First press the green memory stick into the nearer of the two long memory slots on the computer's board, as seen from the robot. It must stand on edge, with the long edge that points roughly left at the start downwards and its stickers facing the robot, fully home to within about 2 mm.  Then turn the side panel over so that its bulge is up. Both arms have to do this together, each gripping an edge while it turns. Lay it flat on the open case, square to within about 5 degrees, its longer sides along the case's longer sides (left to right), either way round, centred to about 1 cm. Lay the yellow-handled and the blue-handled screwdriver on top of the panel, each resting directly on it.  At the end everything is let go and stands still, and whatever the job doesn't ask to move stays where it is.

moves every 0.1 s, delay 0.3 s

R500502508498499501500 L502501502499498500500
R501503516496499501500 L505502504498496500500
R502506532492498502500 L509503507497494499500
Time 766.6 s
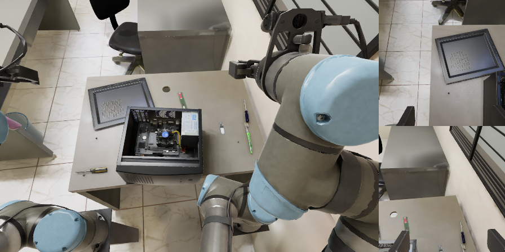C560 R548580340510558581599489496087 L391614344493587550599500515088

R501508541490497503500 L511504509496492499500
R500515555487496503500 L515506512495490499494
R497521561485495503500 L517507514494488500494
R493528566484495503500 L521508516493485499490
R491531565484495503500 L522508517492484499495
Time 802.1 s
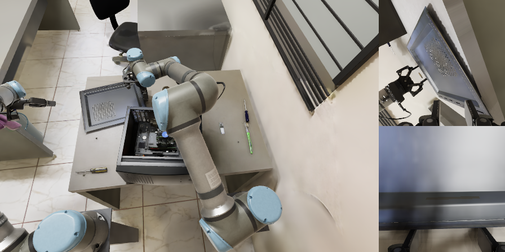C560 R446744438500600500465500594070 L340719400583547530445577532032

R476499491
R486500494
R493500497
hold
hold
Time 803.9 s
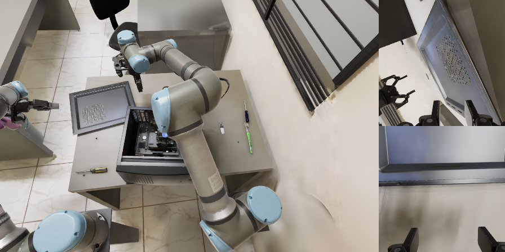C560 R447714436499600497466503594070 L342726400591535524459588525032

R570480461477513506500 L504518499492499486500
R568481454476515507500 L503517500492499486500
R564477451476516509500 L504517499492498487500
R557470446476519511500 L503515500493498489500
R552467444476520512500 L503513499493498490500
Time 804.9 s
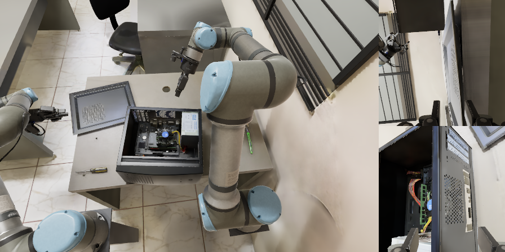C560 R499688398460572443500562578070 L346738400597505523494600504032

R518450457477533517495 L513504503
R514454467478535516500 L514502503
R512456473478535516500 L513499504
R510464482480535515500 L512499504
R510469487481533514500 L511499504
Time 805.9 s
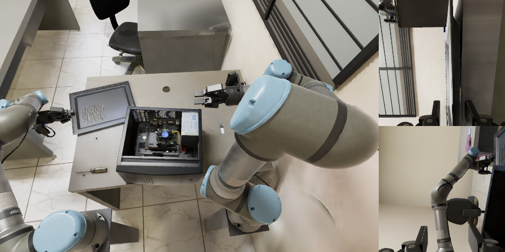C560 R515652368400505495504600509050 L355742402597500525500600500032

R501498499499503501500
hold
hold
hold
hold
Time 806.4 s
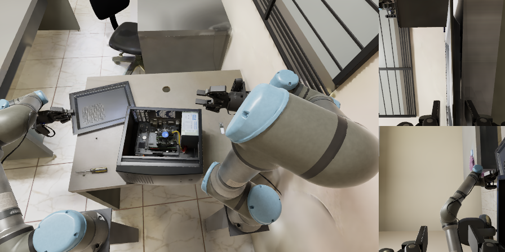C560 R517649368401500510500600501050 L355741402597500525500600500032

hold
L500500500500500499468
L500500500500500499468
L500502499500500500468
L501504498499500500483
L500501499499500500494
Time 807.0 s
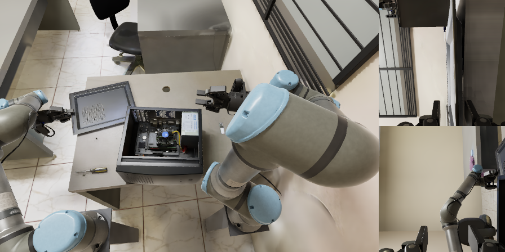C560 R517649367401500510500600501050 L355740402597500525500600501017

L499498501500500500494
L500500500500500500494
hold
hold
hold
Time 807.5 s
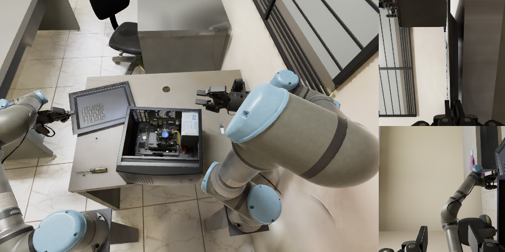C560 R517649367401500510500600501050 L355741402597500525500600500006

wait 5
L500493500
L500486500
L499475500
L498470501
L497461502
L496456502
L495445502
L495439502
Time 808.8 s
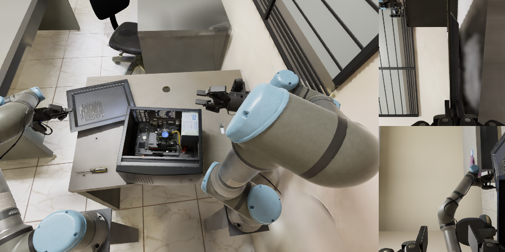C560 R517649367401500510500600501050 L354731402597500525500600499006

L497429501
L499425500
L502422499
L505423499
L516426495501502500494
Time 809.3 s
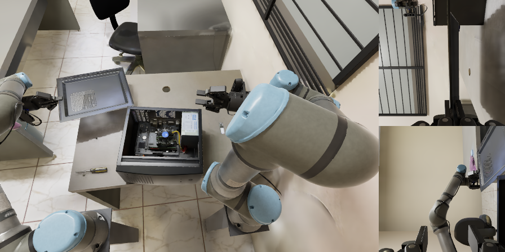C560 R517649367401500510500600501050 L353707402597500525500600499006

L526428492501504500494
L541438485500506500494
L550446482500508500494
L560456478500510500494
L562459478501511500494
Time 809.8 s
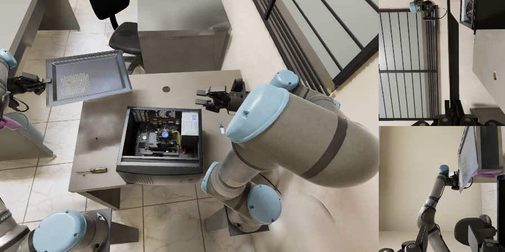C560 R517649367401500510500600501050 L361671400598500521500600500006

L565465476500511500494
L566468476501511500494
L567473476501512501494
L566477476501513501494
L560483478500512500494
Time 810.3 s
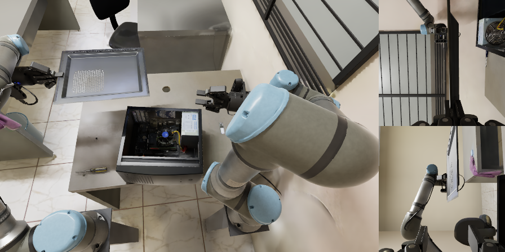C560 R517649367401500510500600501050 L389654389600499505501600499006

L555487479500511500494
L545492483500509500494
L540494485500509500494
L529496489500506500494
L524496491501505500494
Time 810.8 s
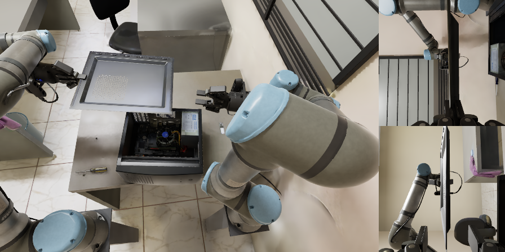C560 R517649367401500510500600501050 L414647381599500488500600500006

L512497495
L506498498
hold
hold
hold
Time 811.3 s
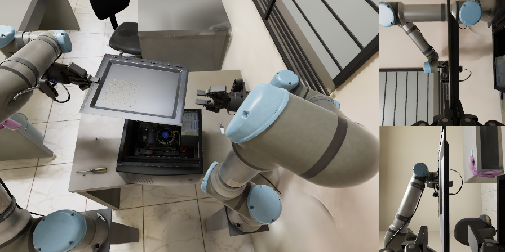C560 R517649367401500510500600501050 L425646377598500480500600500006

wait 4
R495500502500499501500
R489499504500498502500
R481499506501497503500
R478499507501498503500
R477499506501499502489
R479499504500499501489
R481499503500499500482
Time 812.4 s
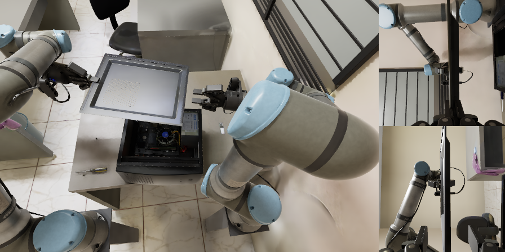C560 R511649369400497508497600501050 L425645377598500480500600500006

R483500502500500500492
R490500502500500500461
R496500501500500500468
R500500501500500500470
R500500500500500500484
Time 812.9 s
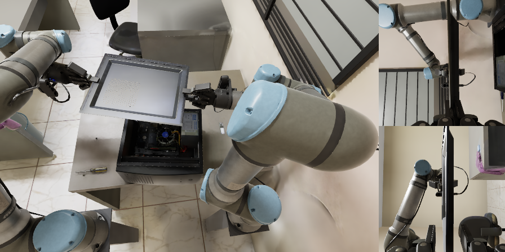C560 R503648370400496507496600502031 L425645377598500480500600500006

R500500500501500500495
R499500500500500500495
R499500500500500500495
hold
hold
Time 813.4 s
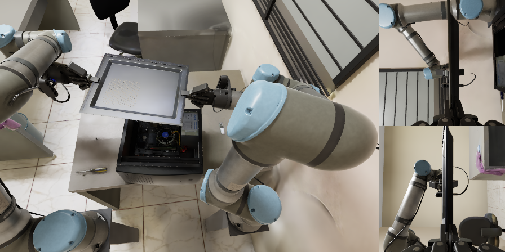C560 R503648370400496507496600502005 L426645377598500480500600500006

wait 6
R500500500502500500495 L500500500501500500494
R500500499504500500495 L500500499503500500494
R501501498510499500495 L501500498509500500494
R502501497513499500495 L502500497514499499494
R503502497520499500495 L503500496521499499494
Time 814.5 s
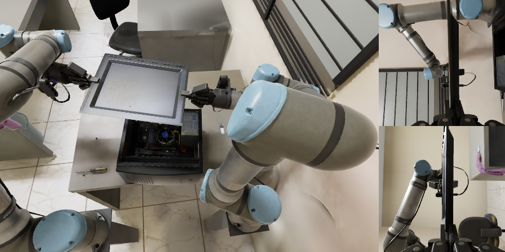C560 R503648370400496507496600504005 L425645377598500480500600502006

R504502497524499499495 L504500496525498498494
R505502496530499499495 L505499495530498498494
R505502495532499498495 L506499494532498498494
R506502494534500498495 L506498493534499498494
R506503494533500498495 L506498493534499498494
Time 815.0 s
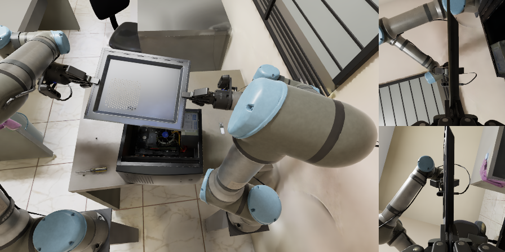C560 R504649369400494504496595531005 L427645375598504482501596529006

R507503493534500499495 L507498492534499497494
R507503493534499498495 L507498491534499497494
R507503492534500498495 L507498491534500497494
R507502492533500498495 L507498491534500497494
R508503492534501499495 L508498490534500497494
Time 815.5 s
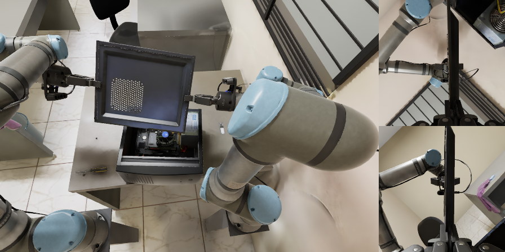C560 R507650366400495501498562579005 L430644371599509489503563578006

R508503492534501498495 L509498489534501497494
R508503492534502498495 L509498489534501498494
R508502491534502498495 L508498489534502498494
R509503491534502499495 L509500489534502499494
R509505491534502499495 L509502489534503499494
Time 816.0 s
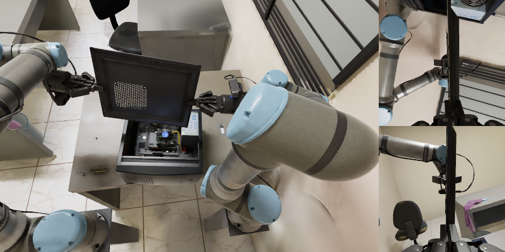C560 R510651363400497500500518598005 L433643367599511493505519598006

R509509492534503500495 L509507489534503499494
R508513492534503500495 L508511489534503499494
R508518492534503499495 L508517489534502499494
R508520492533503499495 L508520489534502499494
R509524492533503499495 L508524490534503499494
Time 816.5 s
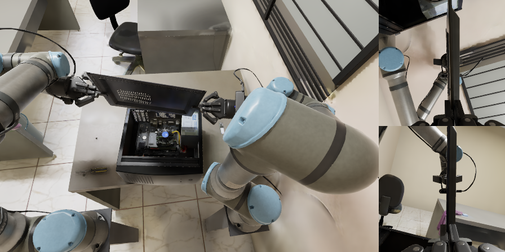C560 R515654358400497503504459591005 L438645361599513495510460591006

R508525492534503499495 L508525490534503499494
R508528493534503499495 L508528490533503499494
R507529493534503499495 L507528490533503499494
R507530494532503500495 L507529491533503500494
R506529493532503500495 L506530492532503500494
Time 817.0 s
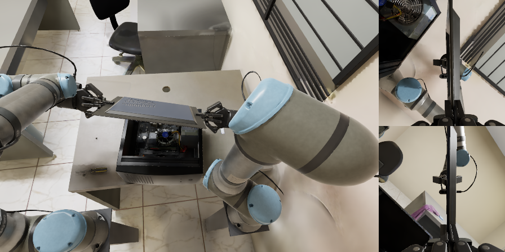C560 R518664355400496506507421561005 L441654356599514498512422561006

R506528494527503500495 L506529493528502500494
R506528494524502500495 L506528494524502499494
R505526496517501500495 L505526494517502499494
R504524496513501500495 L504525495513501500494
R503520497507500500495 L503521496507500500494
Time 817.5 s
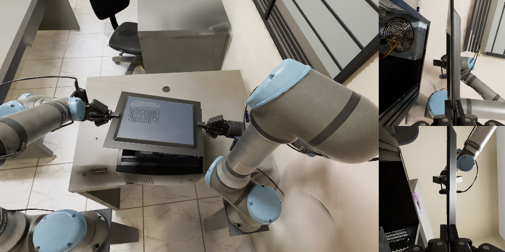C560 R521677352401493508509402515005 L444667352599514500514402516006

R503517497503500500495 L503518496503500500494
R502512498 L502512498
R502508498 L502509499
R501504500 L501505500
R500502500 L500503500
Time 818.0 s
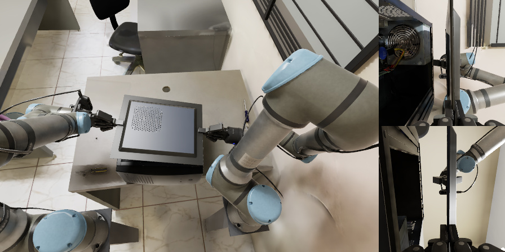C560 R523687351401491507509400500005 L446677350599514501514401500006

hold
hold
hold
hold
R500503500 L500504500
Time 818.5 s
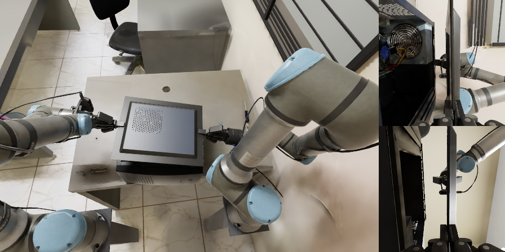C560 R523688351401491507509400500005 L446678349599514501514401500006

R501506501 L501506500
R501510501 L501510500500499500494
R501512502500499500495 L501512500
R501510502 L501511500
R501507502 L501508500
R501502501500499500514 L501504500
R501500500500500500508 L500502499
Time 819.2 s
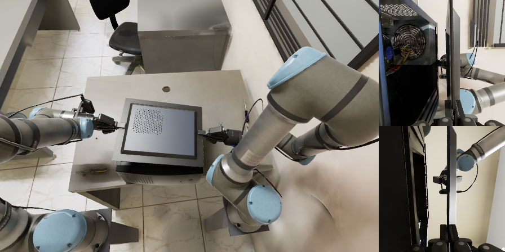C560 R523692351401491507509400500005 L446682349599514502514401500006

R504499500500500500508
R507499499
R512500499
R515500499
R517499500
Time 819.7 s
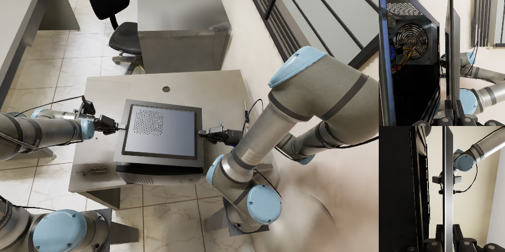C560 R524692351401491506509400500013 L447683349599514502514401500006

R516497500
R511492500500500494506 L500504500
R506488500499500487506 L499508500
R503485499499500482511 L498513500
R503485499499500482506 L497516500
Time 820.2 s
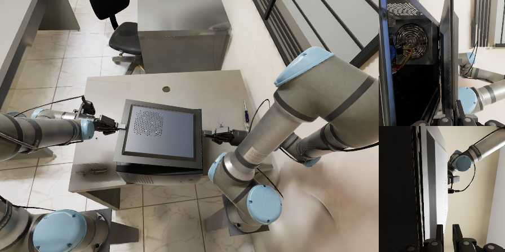C560 R531691351400492507508400500014 L447683349599514502514401500006

R503486499499500482511 L498518500500499498494
R503486500499500482506 L498518501500499497494
R502486500498500482512 L499511501500499499520
R503485500499500482506 L500505501500500502520
R503485500499500482512 L501502500500500513520
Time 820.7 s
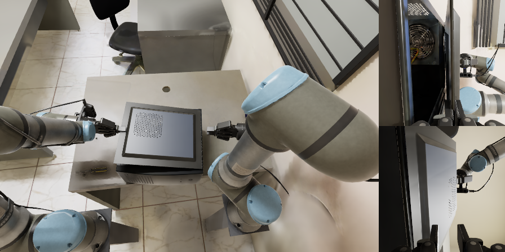C560 R532685351402521506479402502030 L446690349599512503512401500006

R504485500499500483506 L501502499500501521510
R503488500499500486509 L501503499499500529500
R503490500499500488500 L501504500500500530500
R501495500500500493500 L501503500500500527500
R501497501 L500502500500500524500
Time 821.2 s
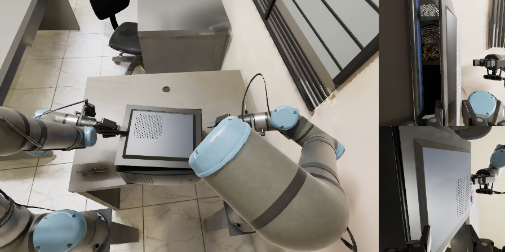C560 R533679351411544506456410503043 L446692349596529502529404500026

L497501500500500515500
L495500501500500508500
L491500501
L490499501
L488499501
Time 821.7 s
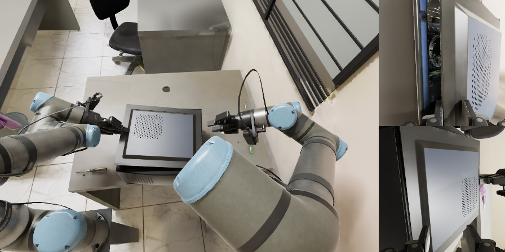C560 R534677351415552506448414504046 L445693349579561502561421501026

L488497501
L485493501
L482488501500500502500
L483485501500500505500
L485484500500500508500
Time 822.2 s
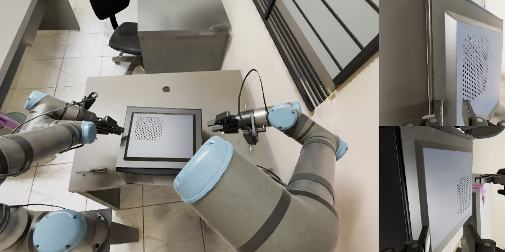C560 R534677351415552506448414503046 L440692349579562502562421501026

L489485500500500508500
L490486500500500508500
L494492501500500505500
L497496501
hold
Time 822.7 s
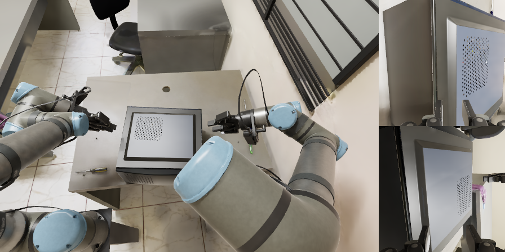C560 R534677351415552506448414503046 L433686349572569502569428501026

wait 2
R505505502500499498500 L499504497497497502500
R511510505500498496500 L498507495494495503500
R520519510500497491500 L496513490489490506500
R526523513501496488500 L495516488486488508500
R536530519501496484500 L492522484481482512500
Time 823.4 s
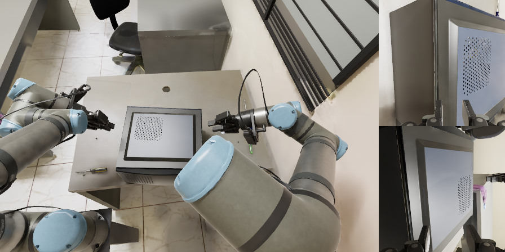C560 R536678352416554505446416503046 L432686348569572502572431506026

R542534523502496482500 L489525482479479513500
R548537529502497479500 L486527479478475516500
R549536531503498479500 L484527478479474517500
R550534535503499478500 L482526479480472518500
R551532536503500479500 L481526479481470518500
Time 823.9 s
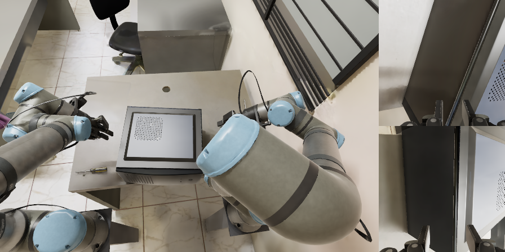C560 R552692361432573502427432496046 L428696341556583496575451545026

R551529539504501478500 L479524480483469519520
R551528539505502479500 L478522481485469519520
R550525542506503479500 L476520482488468520520
R551522543507504479500 L476519482489468520508
R550521545508506479500 L474519483492467520500
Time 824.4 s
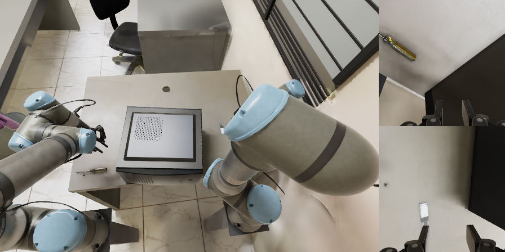C560 R575706379461592508408461493046 L419707332532594491552491585038

R549521546509507479500 L474521484494467520500
R540530543508506483500 L477532485497471518500
R532537538507505486500 L481542486498475515500
R517543525504503493500 L489546489498486508500
R507541517501502497500 L495543492499494503500
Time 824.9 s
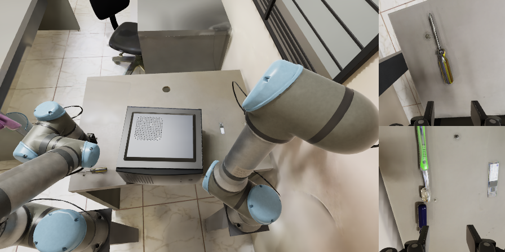C560 R596715398490597522400491498046 L409715325509599489507511599046

R500533508 L500533495
R500526507 L500526495
R501513503 L500513498
R500506501 L500506498
hold
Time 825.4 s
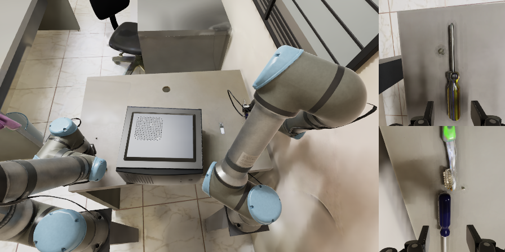C560 R602733408500597526400500501046 L405734321502599488489512599046

hold
R501505499500499500493 L504505500500499500494
R501510499500499500493 L507509502500498500494
R501516500500499500492 L508515502500497500492
R501517500 L506516501
R501516502 L503517498
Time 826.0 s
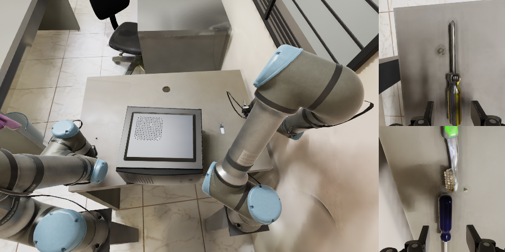C560 R602736408500596526400500500039 L406737321502599488488512599041

R501514503 L501516497
R500509502500500500462 L500510498500500500462
R499504500500500500462 L500504499500500500462
R500500500500500500464 L500500500500500500463
R500500500500500500479 L500500499500500500477
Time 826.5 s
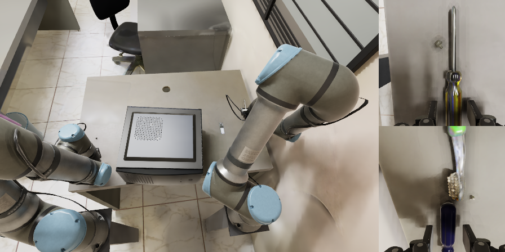C560 R602743409500597526400500500036 L408744321502599488486512598038

R500500500500500500480 L500500499500500500481
R500500500500500500480 L500500499500500500481
R500500500500500500480 L500500500500500500481
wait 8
R500492497 L500494501
R500484495 L500487501
R500470491500499500490 L500477503
R500462490 L500471503
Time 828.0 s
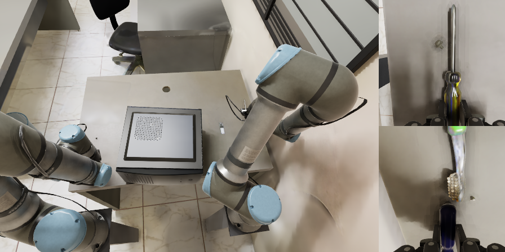C560 R602742409500596526400500500020 L408744321502599488486512598019

R500447486500496500490 L500462503500499500490
R500439483500495500490 L500457502500498500490
R500430481500493500490 L500448501500497500490
R500429480500494500490 L500443500500496500490
R498428480500493500490 L500438500501496500490
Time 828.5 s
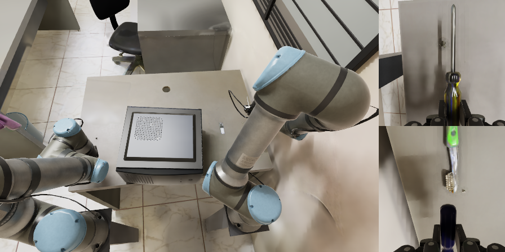C560 R602726405499597526400500497020 L408732321502599488485512598019

R497427480501494500490 L501438500501496500490
R479440474501494500490 L503437502501496500490
R463454468501494500490 L505438503500495500490
R444477464500494500490 L520449511500491500490
R438489464500495500490 L534460518500486500490
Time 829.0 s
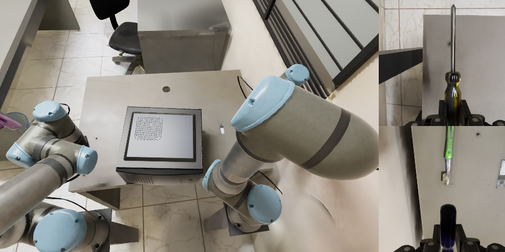C560 R600691394496596526401500486020 L408702321502599488479512597019

R433498464500496500490 L549478526500482500490
R433497464500496500490 L552488528500481500490
R433497464500496500490 L555497530500481500490
R434498464500496500490 L555497530500481499490
R434498464500496500490 L555497530500481499490
